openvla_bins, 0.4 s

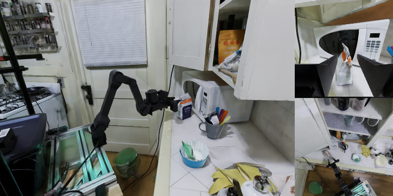R 186 11 937, 88 -25 41, 48 31 -82, 50. Camera 510, -4 -93 -36

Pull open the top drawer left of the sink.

126 127 127 128 128 128 149
